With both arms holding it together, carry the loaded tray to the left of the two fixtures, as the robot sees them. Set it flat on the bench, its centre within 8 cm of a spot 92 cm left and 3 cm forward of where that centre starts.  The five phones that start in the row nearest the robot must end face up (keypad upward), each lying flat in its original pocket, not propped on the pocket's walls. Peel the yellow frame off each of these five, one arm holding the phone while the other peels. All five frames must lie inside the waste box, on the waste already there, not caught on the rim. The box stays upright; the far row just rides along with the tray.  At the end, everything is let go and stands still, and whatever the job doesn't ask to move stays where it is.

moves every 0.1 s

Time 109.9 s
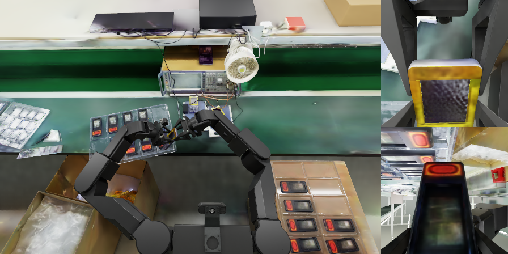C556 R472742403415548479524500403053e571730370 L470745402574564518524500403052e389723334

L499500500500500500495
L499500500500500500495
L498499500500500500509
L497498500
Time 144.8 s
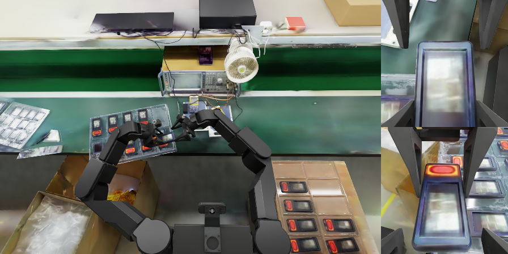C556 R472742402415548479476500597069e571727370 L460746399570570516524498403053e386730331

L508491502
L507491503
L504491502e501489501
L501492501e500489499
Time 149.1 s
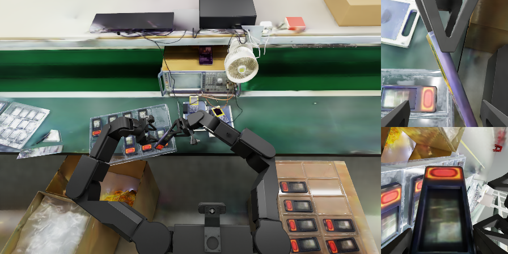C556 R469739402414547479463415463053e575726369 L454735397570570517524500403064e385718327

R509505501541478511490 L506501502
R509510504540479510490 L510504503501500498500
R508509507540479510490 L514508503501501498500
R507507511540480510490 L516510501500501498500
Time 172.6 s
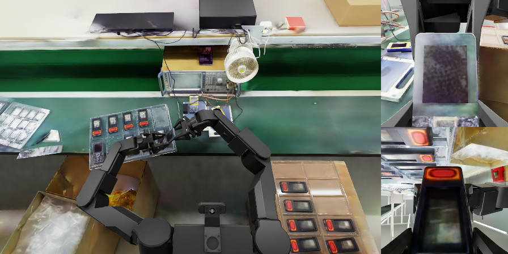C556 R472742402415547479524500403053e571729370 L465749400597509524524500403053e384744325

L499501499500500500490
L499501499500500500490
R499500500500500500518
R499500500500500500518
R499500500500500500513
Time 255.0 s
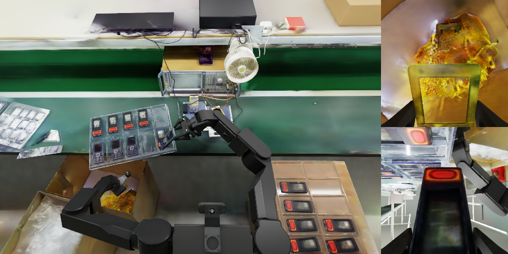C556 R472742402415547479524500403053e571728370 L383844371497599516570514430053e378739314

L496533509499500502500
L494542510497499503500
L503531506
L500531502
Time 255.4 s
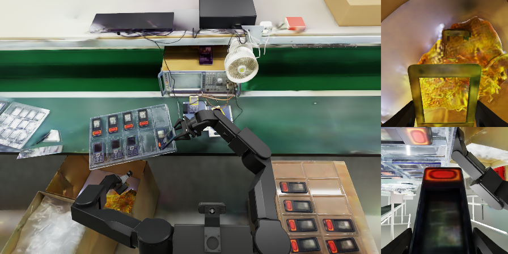C556 R472742402415547479524500403053e571728370 L382854377495599516571514431053e383747322

L498536502499500502500
L495546500497499503500
L505534499497501501500
L504531497498501502500
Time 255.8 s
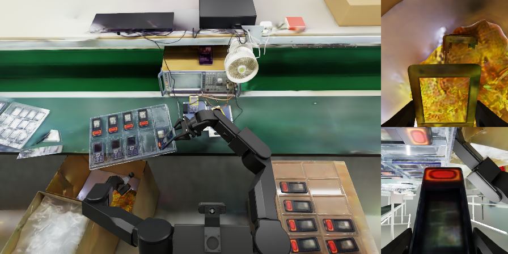C556 R472742402415547479524500403053e571728370 L382865379494599516571515431053e390756328

L503536495
L501544490497500502500
L508535492496501501500
L506527494497501502500
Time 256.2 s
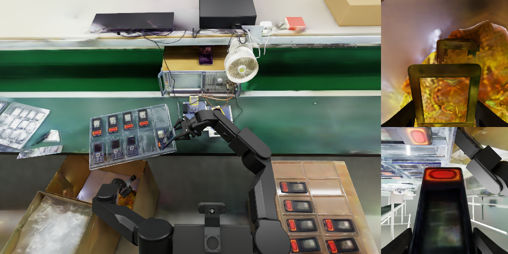C556 R472742402415547479524500403053e571728370 L382876379493599515572515432053e396764332

L501524495e515522503
L502526491e516523502
L508523493
L508517498
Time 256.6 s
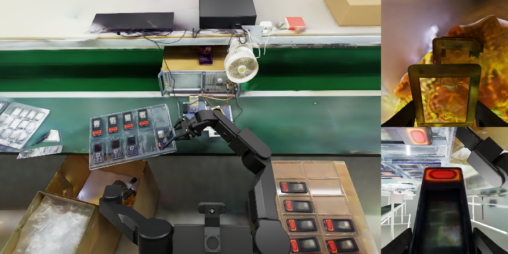C556 R472742402415547479524500403053e571728370 L381883378491599514571516431053e401770334

L506514498
L506515494
L507516493
L507517493
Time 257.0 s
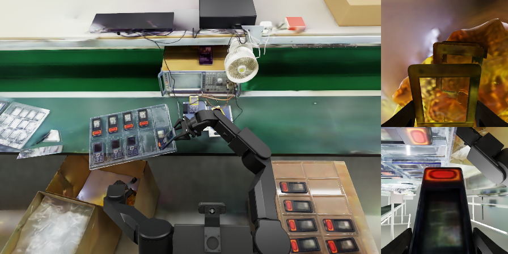C556 R472742402415547479524500403053e571728370 L382886378492599515572516432053e404773335

L507516494
L506513492
L505510491
L505509491
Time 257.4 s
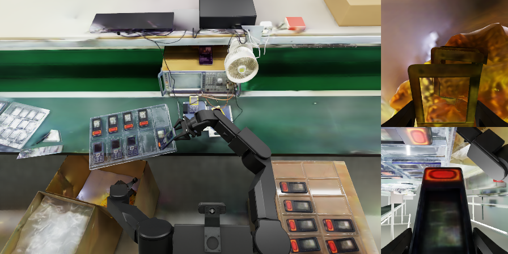C556 R472742402415547479524500403053e571728370 L382887379492599515572516432053e407775336

L505508492
L505508492
L506508492
L506507495
L506504498
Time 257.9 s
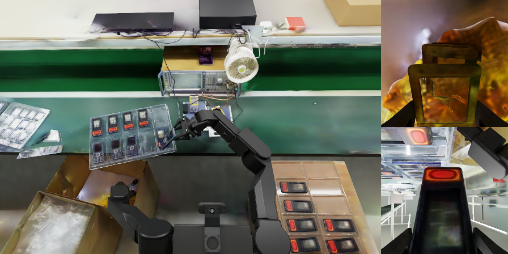C556 R472742402415547479524500403053e571728370 L383889377491599513571516431053e408776336

L503501500
hold
hold
hold
hold
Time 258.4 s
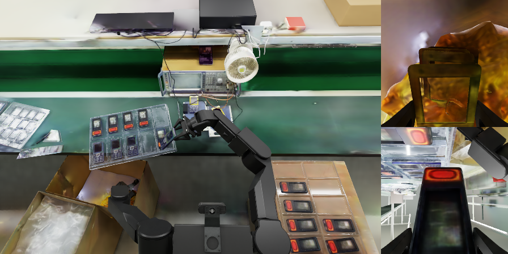C556 R472742402415547479524500403053e571728370 L384889377492599513571515431053e408776336

hold
hold
L499500500500500500516
L499500500500500500516
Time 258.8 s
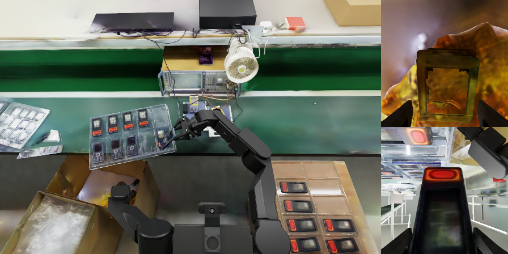C556 R472742402415547479524500403053e571728370 L384889377492599513571515431059e408777336

L498500500500499501510
L498500500
hold
hold
L496476502501501497500
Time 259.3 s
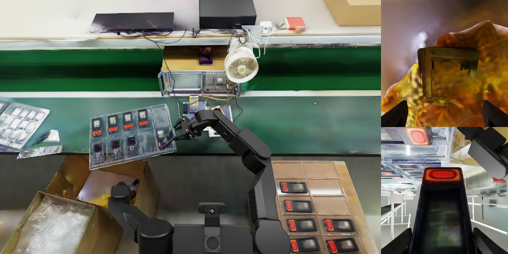C556 R472742402415547479524500403053e571728370 L384889376492599512570514430067e406774335

L494453503503502495500
L491435507506502493500
L497431516507502492500
L516438512506504489500
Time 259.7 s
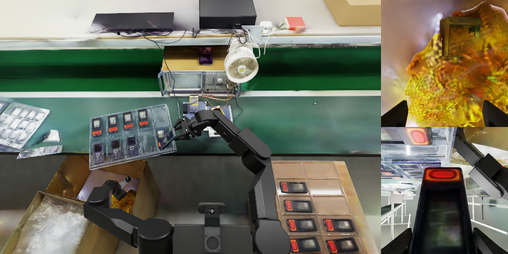C556 R472742402415547479524500403053e571728370 L378868374498599515570512430067e388757324

L523441505506505489500
L524440497506505489500e472461461
L518438492507504490500e475461457
L522442489507504490500
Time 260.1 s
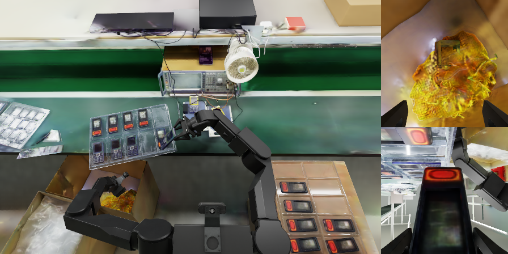C556 R472742402415547479524500403053e571728370 L384845372513597523568508427067e378741311

L528449479504505490500
L531448481505505490500
L530446482506505491500
L529447480506505491500
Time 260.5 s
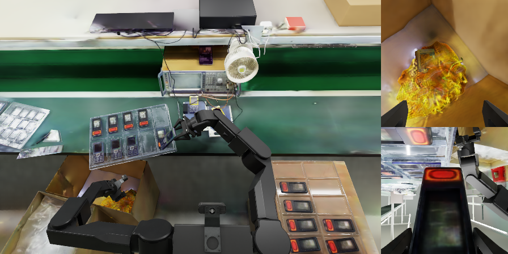C556 R472742402415547479524500403053e571728370 L394827361526593525564503423067e373728297

L530446481506505490500
L530445483506505490500
L529445483507504491500
L529445484507504490500
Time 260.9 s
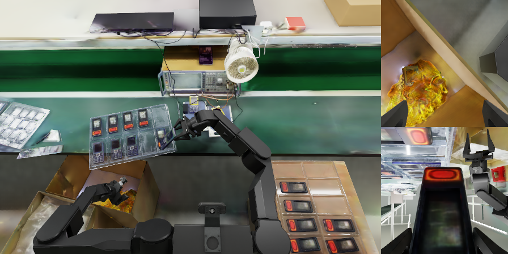C556 R472742402415547479524500403053e571728370 L404808352540587528560498420067e373716284

L530445484507505490500
L530445493508505489500
L533444497509506488500
L532446507510507487500e504488487
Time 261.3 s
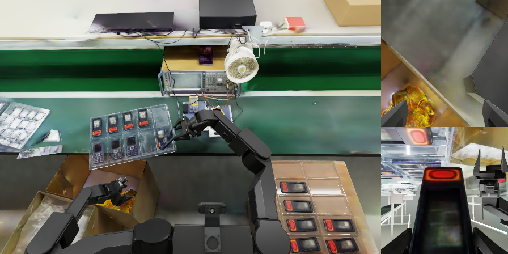C556 R472742402415547479524500403053e571728370 L416787348557576532554495416067e374709274

L533447513510507485500e502494495
L530457521508506486500
L531461527508507485500
L528469533509507486500
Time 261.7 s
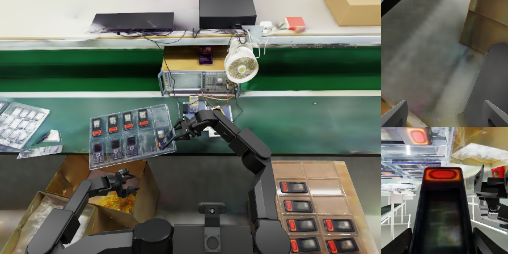C556 R472742402415547479524500403053e571728370 L429770355575558532544493410067e374710276

L518475536508504489500
L513476535507503490500
L507483525506501494500
L508484526506501493500
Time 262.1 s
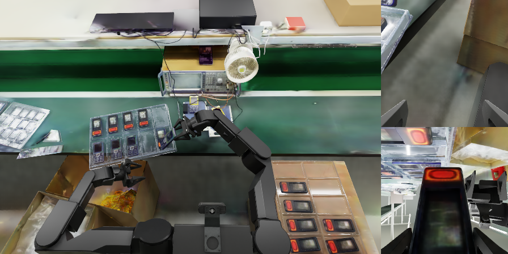C556 R472742402415547479524500403053e571728370 L435764364583547531538493408067e372719285

L511481529506503491500
L515478539507503489500
L509484527505501493500
L506484526505501493500
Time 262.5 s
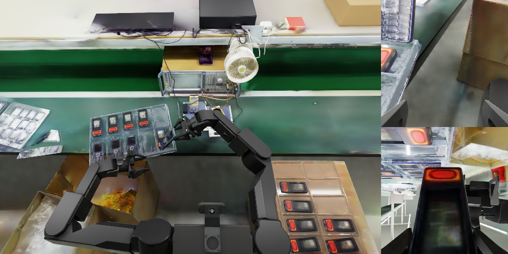C556 R472742402415547479524500403053e571728370 L441760373589536529533494406067e372726294

L509480530506502491500
L514478539507503489500
L510484526505502493500
L507483527505500493500
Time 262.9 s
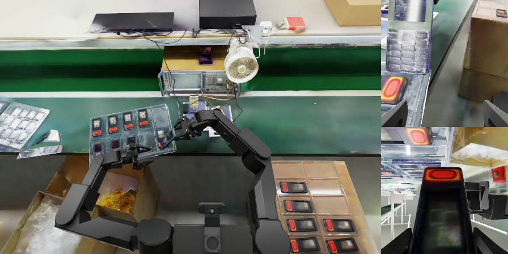C556 R472742402415547479524500403053e571728370 L446756383593525526528495404067e375733306

L510480530506502491500
L516477538507503489500
L512484526504502493500
L511488521503500496500e509514518
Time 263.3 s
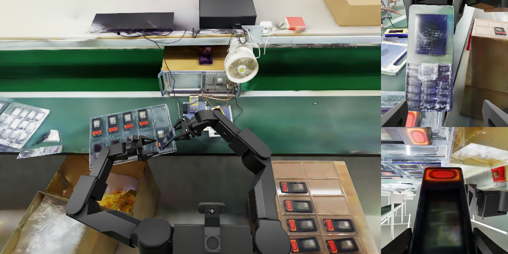C556 R472742402415547479524500403053e571728370 L452751393596514523524498403067e379739316

L514488518503499496500e509513517
L521489518503501494500
L516499509500502497500
L511499509
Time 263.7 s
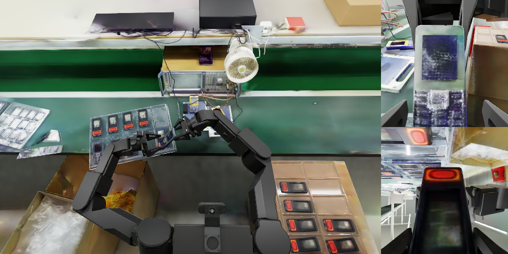C556 R472742402415547479524500403053e571728370 L458748398597509523523499403067e382742321

L510499508
L514498505
L514498503
L512499501
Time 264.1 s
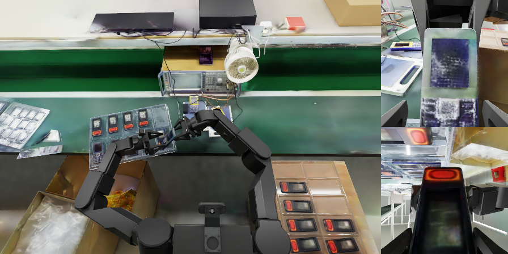C556 R472742402415547479524500403053e571728370 L461748400597508525525498403067e383743323

L512500500
L513499500
L514499500
L512499499
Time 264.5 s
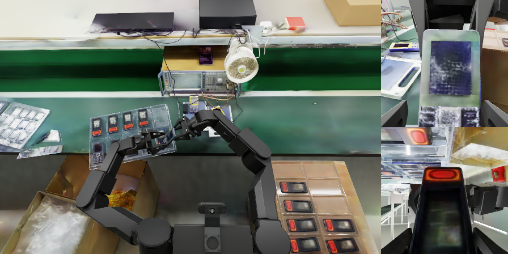C556 R472742402415547479524500403053e571728370 L463749401597508525525498403067e384744324

L509499499
L506499499
L505499499
L505499499
L505499499
L505499499
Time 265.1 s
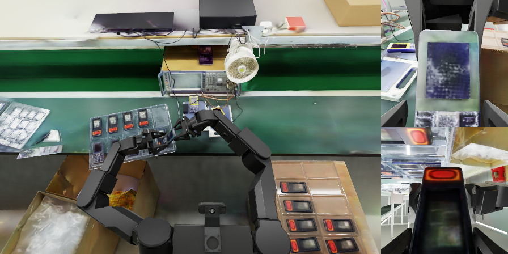C556 R472742402415547479524500403053e571728370 L465749400597508524524498403067e384744324

L503498499
L501498500
hold
hold
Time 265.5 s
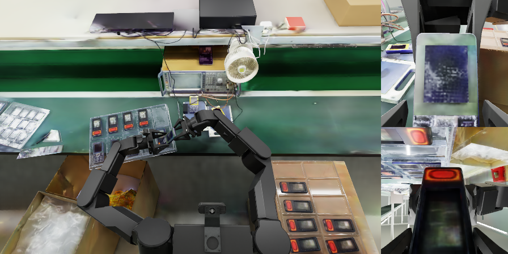C556 R472742402415547479524500403053e571728370 L465748400597508523523499403067e384744325

hold
hold
L500500500501500500475
L500500501500500500475
L500499500500500500487
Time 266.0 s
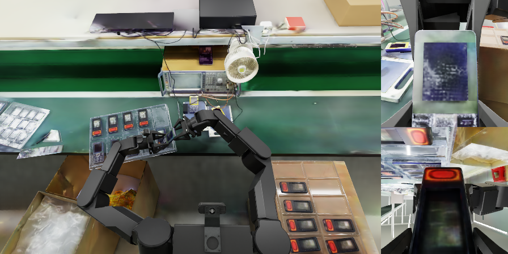C556 R472742402415547479524500403053e571728370 L465749400597509523523500403054e384744325

L500498501500500499490
L500499500500500499490
L500499501500499499490
R500500500500499500518
R500500500500499500518
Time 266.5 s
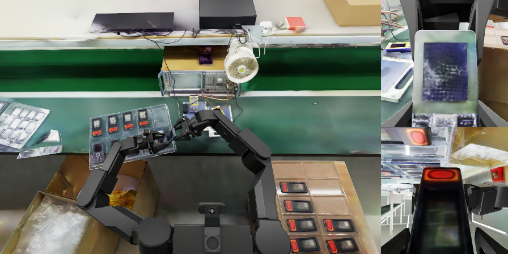C556 R472742402415547478525500403063e571728370 L465749400597509524524499403054e384744325

R498499500500500500513
hold
hold
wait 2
L487491497498497501490
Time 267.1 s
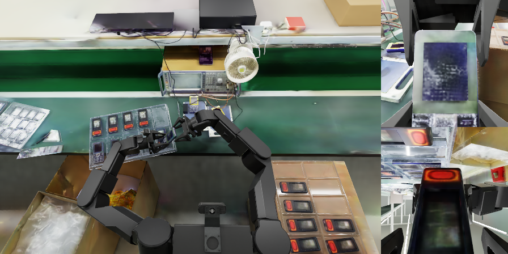C556 R472742402415547479524500403070e571728370 L465748401597508524524498403054e384744324

L474483496497494503490
L475488495498494504490
L481494500496490504490
L491504501492487506490
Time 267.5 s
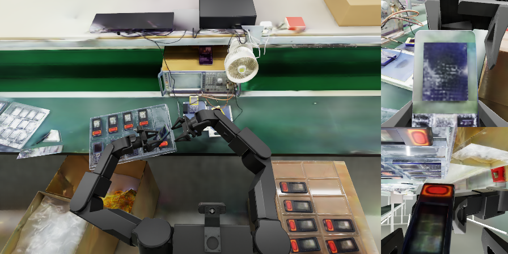C556 R472742402415547479524500403070e571728370 L457745402592514537538492408054e380739318

L494507497491487507490
L491504496492486507490
R499500499481510495500 L492504497492486507490
R499500500462521490500 L494503496492487506490
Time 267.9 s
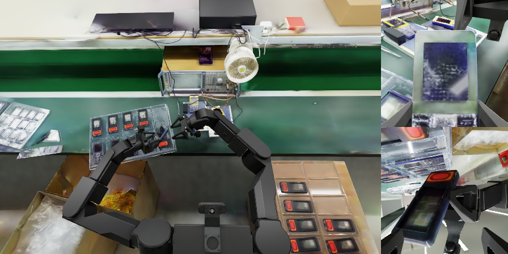C556 R470740404413545479511477403070e572728370 L453749404579529554559485421054e377735312

R505508493460520486500 L494502497492487506490
R509505494459521487500 L493503498492486506490
R508505495460521487500 L493502498492486506490
R505501494460522488500 L493503497491487506490
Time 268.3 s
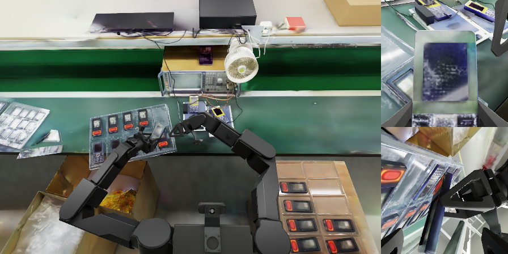C556 R470742403414546478477428435070e576727369 L450751406564541565576481437054e376733310

R506498496460522488500 L494502498492487506490
R507496499460522489500 L493502499492486506490
R505495502460524489500 L495502500492486506490
R502496501460523489500 L496502501493487506490e504504513
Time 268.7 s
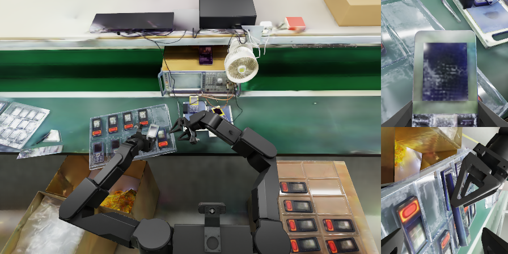C556 R472743402415548478448415514070e575725369 L443754407540558571591481464054e377731311

R498495500459523490500 L501503502493488506490e507506518
R497495503458524490500 L500501502493487505490
R499496506458525491500 L498501502493487505490
R499504507455526491500 L497499504493487506490
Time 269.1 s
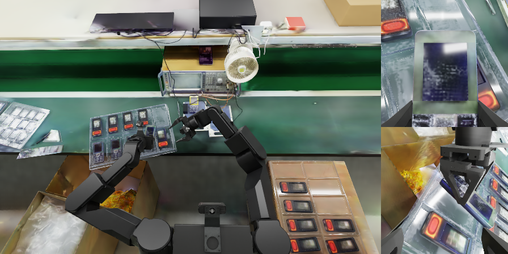C556 R470738400415547478453449572070e568729370 L439756408518570569598486488054e380732319

R500508508452527492500 L497504504492487506490
R509519512448529481500e522471499 L498504505492487506490
R530515516464521481500e530471498 L495504505492487505490
R542510515484510485500e532478497 L495502506494489504490
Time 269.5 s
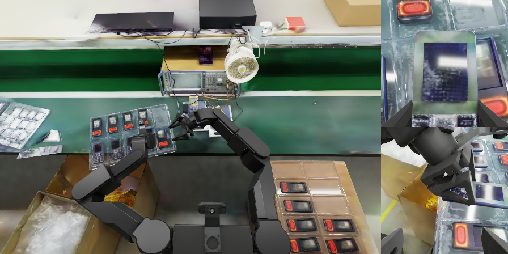C556 R472738402413544477474499597070e570726370 L438759408500579562599493508054e385729329

R536502512500503494500 L492501506495490504490
R518498505 L493500505497494503490
R515496504 L495505506499497502490
R518496505 L494511504499496502490
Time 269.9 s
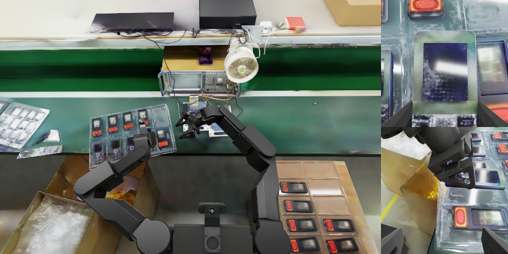C556 R478736403414546477474500597070e575723369 L437760409494581559599496516054e387727332

R520495508 L495515503498496502490
R518497507 L497515502498497502490
R515499506 L495514502498497502490
R514499505 L495514502498497502490
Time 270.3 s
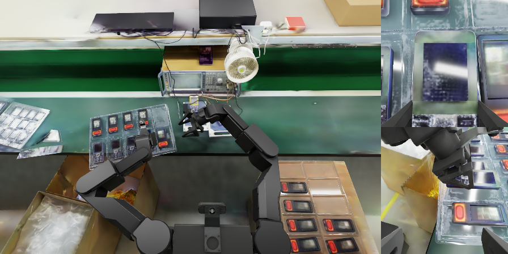C556 R482734404414546477474500597070e577721369 L436763409491581557598498519054e388728334

R515498506 L495512502498497501490
R515498507 L497513502498498501490
R515499507 L496513502498498501490
R512501507 L496510501e502497503
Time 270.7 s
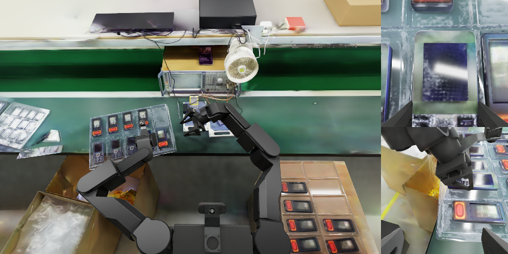C556 R484733404414546477474500597070e578720369 L436766410490582557598498520054e389729334

R510502506 L496507501e501496502
R509502505 L496503501
R508502505 L495496503
R509502505 L496497503
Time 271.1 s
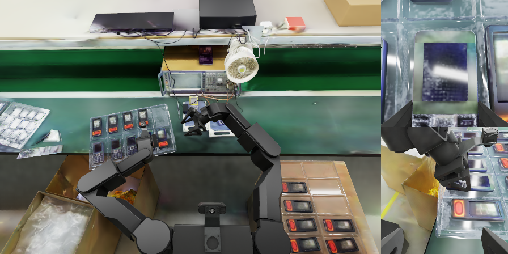C556 R485733405414547478475500597070e579720368 L436768409489583555598499520054e389728335

R507501504 L495497503
R503501502 L496498502
L498500501
hold
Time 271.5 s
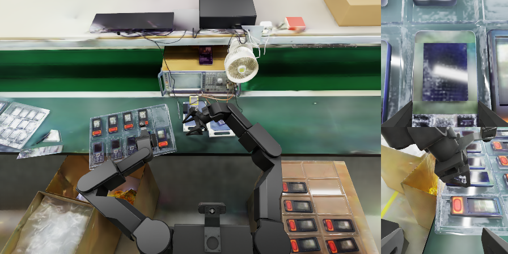C556 R486733406414547478475500597070e580720368 L436768410489583555598499521054e389728335

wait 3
L499504500
L500509500
L500512498
L500514497
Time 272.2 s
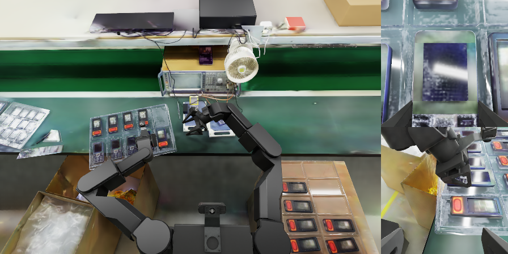C556 R486733406414547478475500597070e580720368 L435769410488582556598500521054e389729335

L501515497
L501514497
L501513498
L501509498
